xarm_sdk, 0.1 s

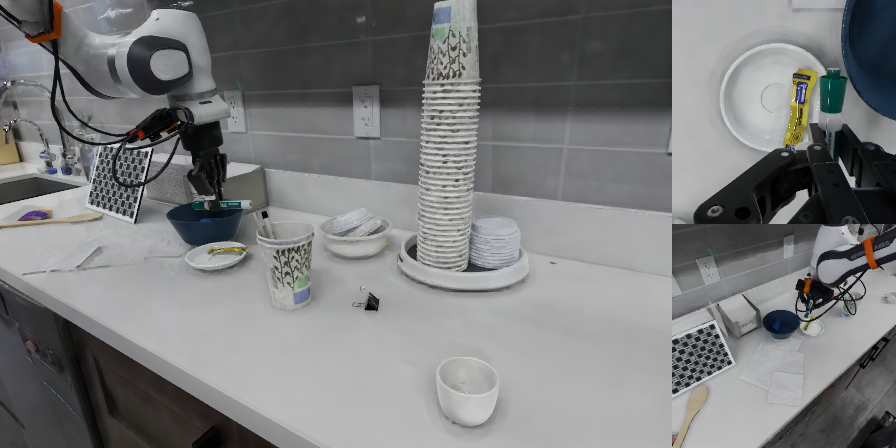R 652 133 116, 9 3 -99, 87 49 10, 16. Camera 138 -575 349, 74 59 -33, 60 -79 -5
arm.set_servo_cartesian([652.4, 133.4, 116.3, 174.3, 1.0, 119.3])
arm.set_gripper_position(158)

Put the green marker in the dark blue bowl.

arm.set_servo_cartesian([680.3, 214.4, 112.9, 171.4, 1.5, 118.7])
arm.set_gripper_position(0)
